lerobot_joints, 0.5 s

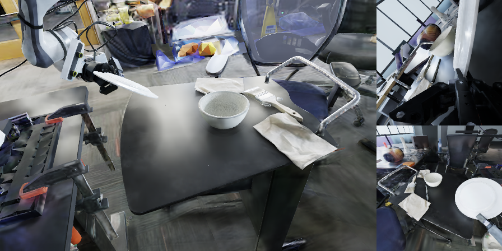R joints 47 71 28 -101 -77 65 43, 311 281 68, 64 -76 -4, -53 -41 -74, 4. Camera 334 -423 388, 19 76 -62, 95 -30 -9
{"j1.pos": 46.7, "j2.pos": 70.7, "j3.pos": 28.2, "j4.pos": -100.5, "j5.pos": -76.9, "j6.pos": 64.5, "j7.pos": 43.2, "grip.pos": 5}

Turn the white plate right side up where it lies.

{"j1.pos": 44.9, "j2.pos": 71.8, "j3.pos": 30.0, "j4.pos": -100.0, "j5.pos": -77.8, "j6.pos": 62.7, "j7.pos": -6.8, "grip.pos": 0}
